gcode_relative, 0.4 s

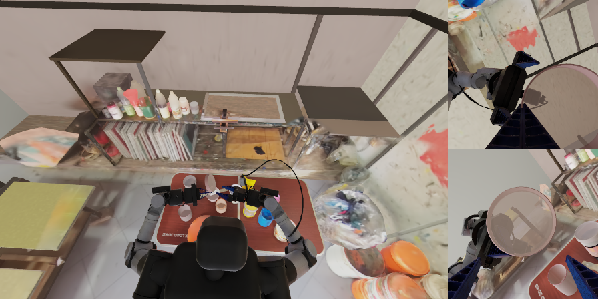R 402 4 432, 29 96 -5, 71 -25 -66, 102. L 387 65 426, 27 -95 -14, 91 21 35, 2. Camera -43 -34 1349, 63 3 -77, 5 -100 1

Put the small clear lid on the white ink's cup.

T1 G91 G1 X10.5 Y35.2 Z-2.4 A0.7 B0.0 C-0.5 S103.3
T2 G91 G1 X0.0 Y0.0 Z0.0 A0.0 B0.0 C0.0 S0.0
